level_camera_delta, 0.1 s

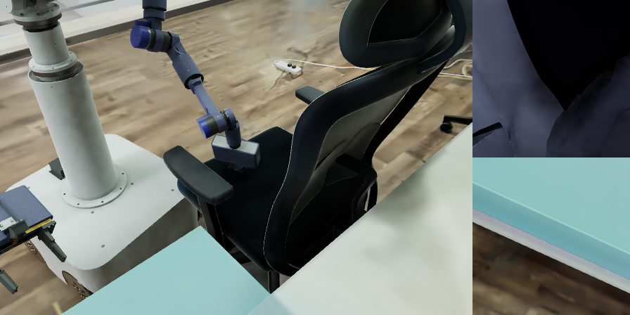R -331 540 355, 73 40 -56, -48 -28 -83, 82. L 14 855 965, 10 95 29, 94 0 -33, 60. Camera 1353, 0 64 77, 100 0 0

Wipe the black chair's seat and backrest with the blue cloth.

R500502501500500500500 L504501503500510500497
